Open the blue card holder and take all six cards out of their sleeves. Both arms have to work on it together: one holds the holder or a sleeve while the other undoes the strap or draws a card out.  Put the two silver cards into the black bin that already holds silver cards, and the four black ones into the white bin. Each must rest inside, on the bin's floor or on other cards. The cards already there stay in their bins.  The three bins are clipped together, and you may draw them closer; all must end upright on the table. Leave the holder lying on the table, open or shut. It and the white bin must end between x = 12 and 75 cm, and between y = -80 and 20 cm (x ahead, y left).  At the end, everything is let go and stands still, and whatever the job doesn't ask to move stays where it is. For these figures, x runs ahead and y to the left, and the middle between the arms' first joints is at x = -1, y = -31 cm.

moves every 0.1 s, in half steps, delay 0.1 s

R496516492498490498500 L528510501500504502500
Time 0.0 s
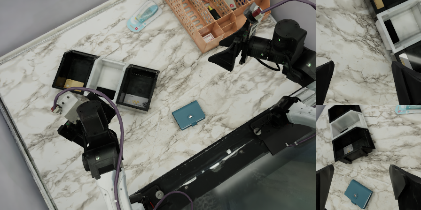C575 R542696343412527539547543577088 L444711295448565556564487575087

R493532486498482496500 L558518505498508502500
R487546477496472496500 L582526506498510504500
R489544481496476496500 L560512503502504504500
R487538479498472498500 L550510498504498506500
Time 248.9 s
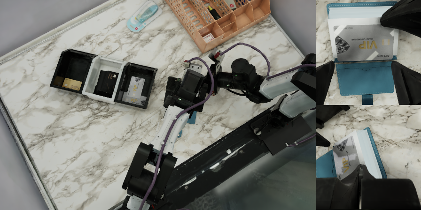C575 R534757334411538524542551575000 L524757323515585550597496477086

L502506504500500492500
L502508502
L498514500
L494516498
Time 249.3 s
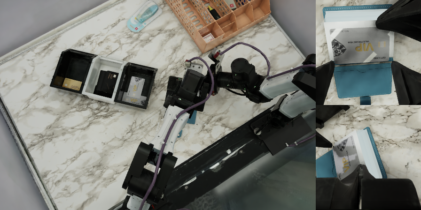C575 R534757334411538524542552575000 L525756324518584551597494476086

L492516494
L492516492
L490514492
L490514492
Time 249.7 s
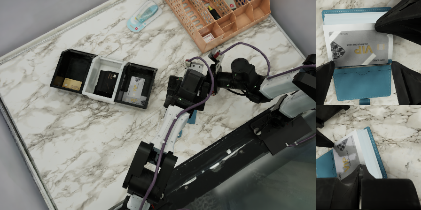C575 R534757334411539524542551575000 L526757324519584552597493476086

L490514490
L490512492
L492508496
L494506496
L494506496
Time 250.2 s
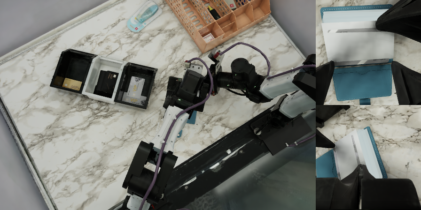C575 R534757334411539524542551575000 L525758324519584551597493476086

L494506496
L494506496
L494506496
L494506496
L494506496
L494506496
L494506496
L494506496
L492498494
L492492494
L488492495
L484492495
L484492495
L486492495
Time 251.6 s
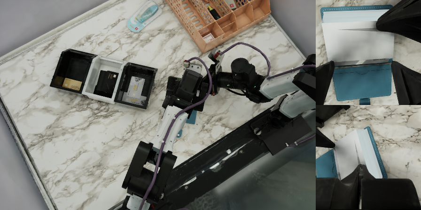C575 R534757334411539523542551575000 L525757324520584550597491476086

L488498493
L488502493
L488506495
L488510493
L488510493498500506500
L488510495498500506500
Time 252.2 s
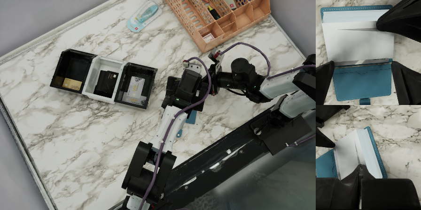C575 R534757334411539523542551575000 L525757324521584551597490476086

L488510495498500506500
L488510495498500506500
L488510495498500506500
L488510495498500506500
L488510493498500506500
L488510495498500506500
L488510493498500506500
L488510493498500506500
L488510495498500506500
L488510493498500506500
L488510493498500506500
L496502498498500506500
L504496500496500506500
L510488502498500506500
L516482507498500506500
L518474507
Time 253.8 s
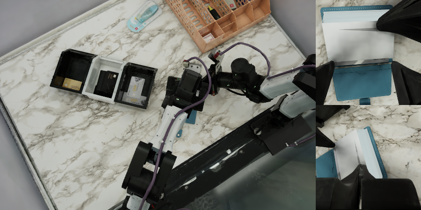C575 R534757334411539523542551575000 L525757324521584550597490476086

L516464511
L514466509
L514470507
L506480500
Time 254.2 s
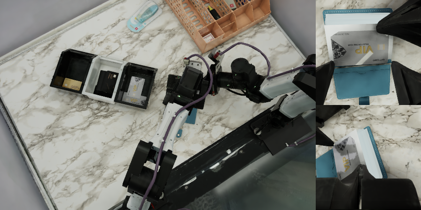C575 R534757334411539523542551575000 L525756325520585549597491478086

L500484498
L496486496
L492488494
L492488492
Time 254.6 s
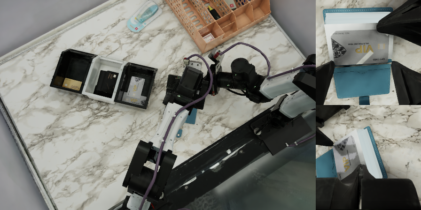C575 R534757334411539523542551575000 L525756324519585548597491478086

L494484496
L492478500508502500500
L492472504508502500500
L496468508510502500500
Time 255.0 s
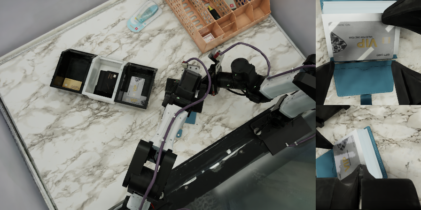C575 R534757334411539523542551575000 L523760321518587546597491478086

L501460512512504499500
L505460512512504499500
L505460512512504499500
L505460512512504501500
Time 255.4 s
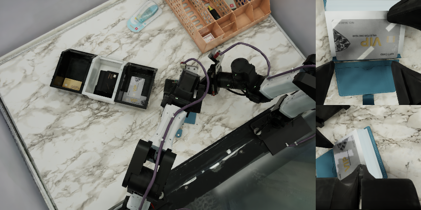C575 R534757334411539523542551575000 L523760321517587546597491479086

L506464510512504501500
L506474508508504500500
L504488506
L502500504
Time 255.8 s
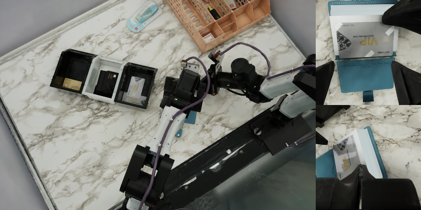C575 R534757334411539523542551575000 L523755322519585549597492477086

L502502504
L502502504
L500502504
L502502504
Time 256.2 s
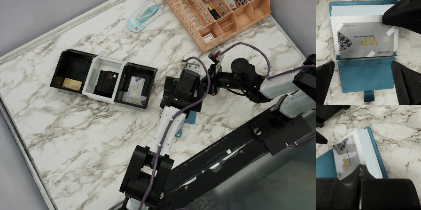C575 R534757334411539523542551575000 L523755322519585550597492477086

hold
hold
hold
L500506500
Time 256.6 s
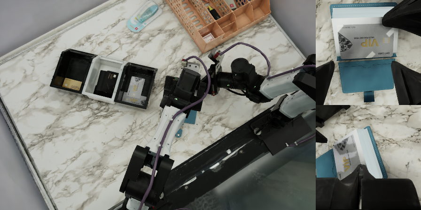C575 R534757334411539523542551575000 L523754323519584550597492477086

L500506498
L500506498
L502512498
L506514498
L506512498
L506512498
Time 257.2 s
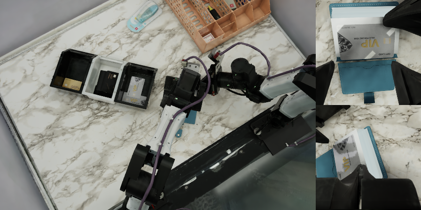C575 R534757334411539523542551575000 L523756323518585549597493477086

L506512498
L506516498
L504522494
L504520492
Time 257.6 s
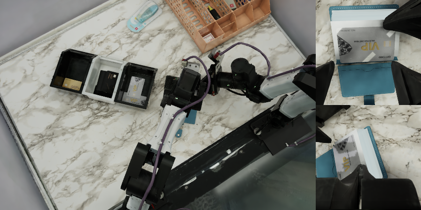C575 R534757334411539523542551575000 L523756324518584550597493477086

L503518488
L501518486
L501516486
L501518484
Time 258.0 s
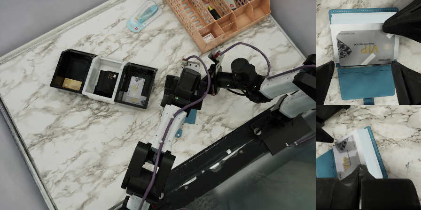C575 R534757334411539523542551575000 L523756325519584551597492477086

L501518484
L501516484
L501512488
L500506494
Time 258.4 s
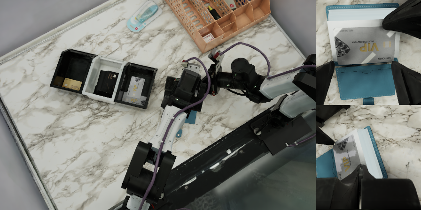C575 R534757334411539523542551575000 L524758323519585550597493477086

hold
hold
hold
hold
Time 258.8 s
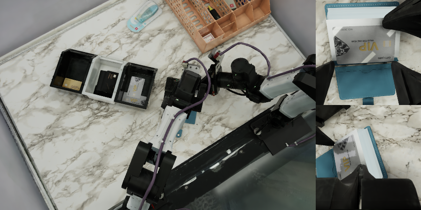C575 R534757334411539523542551575000 L524758323518585550597493477086

hold
hold
hold
hold
L502496502
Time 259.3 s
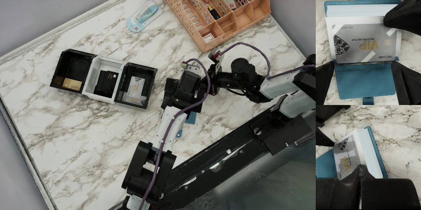C575 R534757334411539523542551575000 L523759323518585550597493477086

L502496502
L502498500502506502500
L504500498502510504500
L506500498502510508500
L506500500504510510500
L506502502503508512500
L502500504503506514500
L500498506504504510500
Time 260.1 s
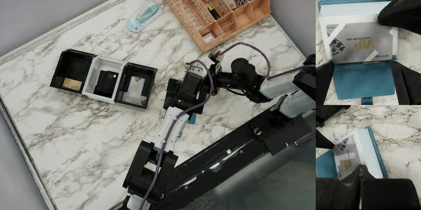C575 R534757334411539523542551575000 L525760322517585549597495474086

L500494508504504508500
L500490508504502504500
L500490508
L500490508
L500490508
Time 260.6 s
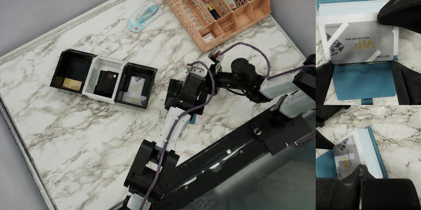C575 R534757334411539523542551575000 L525761322515586549596498474086

L500490508
L500492506
L500494506
L500496504
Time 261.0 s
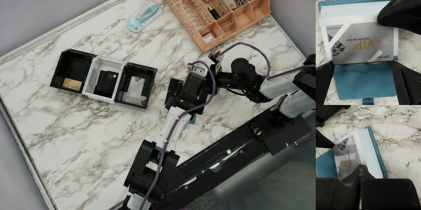C575 R534757334411539523542551575000 L525760322515586550596499473086

L500496504
L502498504
L502498504
L502498504
L502498504
L502498504
L502498504
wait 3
L502498504
L504498506500496500500
L504498506500492500500
L504500508500488500500
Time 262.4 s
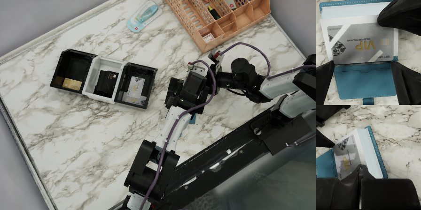C575 R534757334411539523542551575000 L525760322514586549596500473086

L506500508502486498500
L504500508502484498500
L504498508502488496500
L504500506502492496500
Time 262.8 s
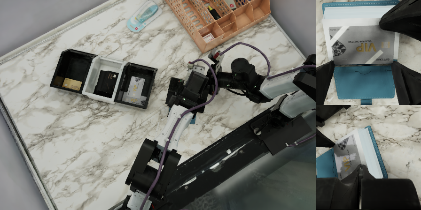C575 R534757334411539523542551575000 L525760323510586550597501478086

L504500504502494496500
L504500504502494496500
L504500504502494496500
L504500504502494496500
L504500504
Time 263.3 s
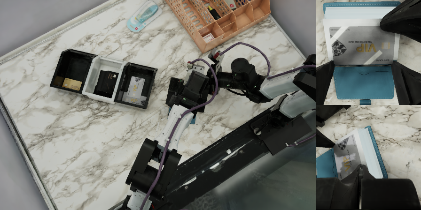C575 R534757334411539523542551575000 L525760323510586550598501479086

L502500504
L502500504
L502500504
L502500504
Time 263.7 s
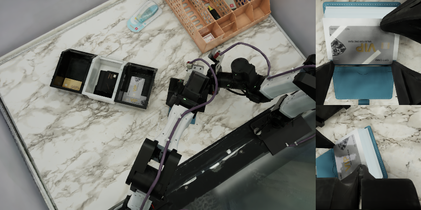C575 R534757334411539523542551575000 L525760323510586550598500481086

L502500504
L502500504
L502500504
L502500506
L502498510
L502498510
L502498508
L502498508502502500492
L502498508502502500492
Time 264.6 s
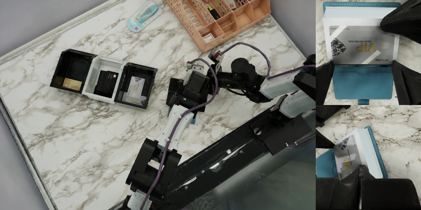C575 R534757334411539523542551575000 L525760323510586550598500481086

L502498508502502500494
L502498508502500500495
L502498508502502500495
L502498508500502500495
L502498508500502500505
L502498508
L500498508
L500498508
L500498502
L498496498
L496496490
L495496484
L493496478
L491496472
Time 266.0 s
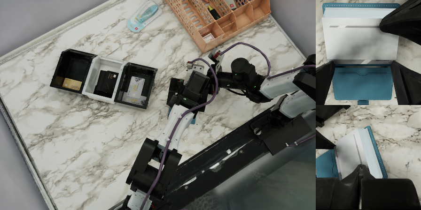C575 R534757334411539523542551575000 L525760323510585551598500481084

L489496467
L488494461
L488494455
L486494451494502502500
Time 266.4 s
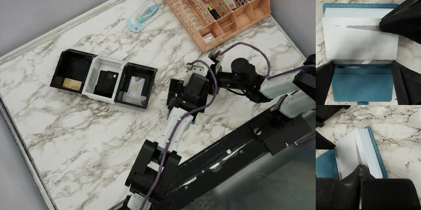C575 R534757334411539523542551575000 L525760323511584554598500481084

L486494451492502504500
L486494451488502503500
L486494451486502503500
L486494451486502503500
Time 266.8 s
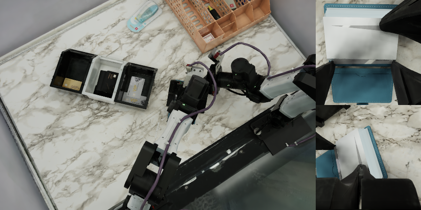C575 R534757334411539523542551575000 L525760323511582556598500482084

L486494451486504503500
L486494451486504503500
L486496453486504503500
R500502506 L488498459486504503500
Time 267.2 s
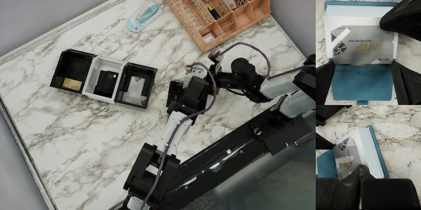C575 R534756333410539521540552575000 L525759322511582556598499482084

R502502508 L490502465486504505500
R502502508502506500500 L491504472488502505500
R502504506 L493508480490502506500
R502504506 L495510486492502504500
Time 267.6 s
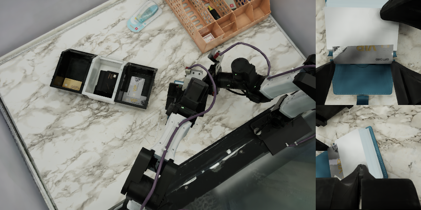C575 R534756333410538521540552575000 L524758319511583554598499482084

R502504506 L494510490494502504500
R502504506 L494510490494502504500
R502504506 L494510492494502504500
R502504506 L494508492496502504500
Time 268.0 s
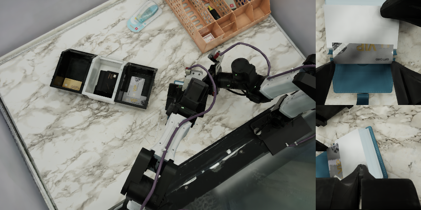C575 R534756333410538521540552576000 L524758318510584553598499482084

R502504508 L496508494
R502504508 L496506498
R502504508 L496506498
R502502508 L496506498
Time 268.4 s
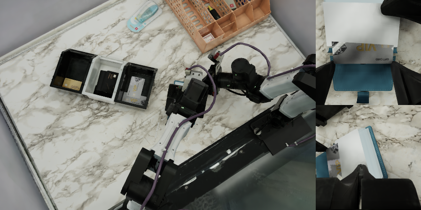C575 R534756333410538521540552575000 L524758318510585552598500481084

R502502508 L498504498
R502502508 L498504498
R502502508 L498504500
R502502506 L498504500
R502502508 L500504500
R502502508
R502502508
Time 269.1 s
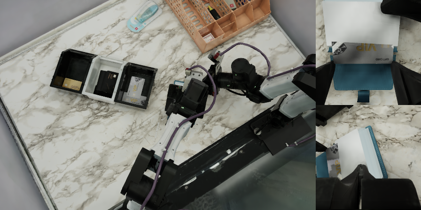C575 R534756333410538521540552575000 L524758317510585552598500481084

R502502508
R502502508
R502502508
R502502508
R502502508
R502502508 L497502486
R502502508 L495500472
R502502508 L492498456
R502502508 L489492445
R502502508 L488458459502496498500
R502502508 L489428479502494496500
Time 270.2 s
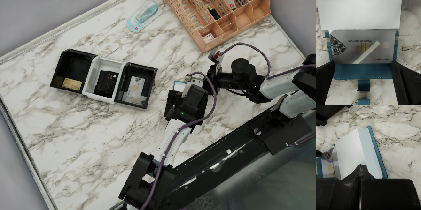C575 R534757333410538521540552575000 L522760310510587548598501478084

R502502508 L490402506502492496500
R502500508 L493384524502492494500
R502502508 L495384532502492494500
R500490500 L479400531500484494500
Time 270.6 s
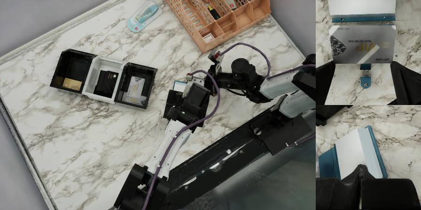C575 R534757333410538521540552575000 L522749308509589545597502477084

R498480494 L461418528496474496500
R498466490 L453440530496460494500
R497454488 L452458532496448492500
R492442492 L454478534496442492500
